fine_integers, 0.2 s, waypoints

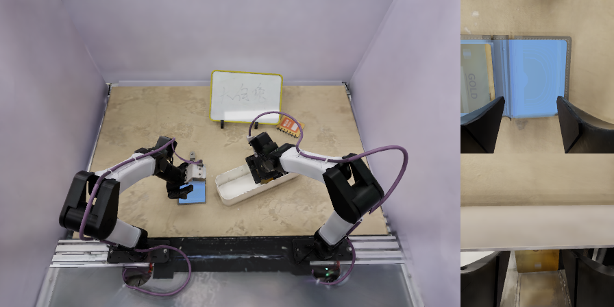R 271 -130 24, 35 10 -93, 38 -92 5, 63. L 217 166 33, -3 -56 -83, -100 -4 6, 63. Camera -159 13 957, 49 -1 -87, -1 -100 1
27054,-12979,2399,-30019,-6160,-5774,6308,21735,16580,3257,19234,-18148,5220,6327

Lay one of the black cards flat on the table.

27092,-12868,2096,-29900,-6236,-5662,5424,21741,16577,3260,19229,-18153,5241,6380
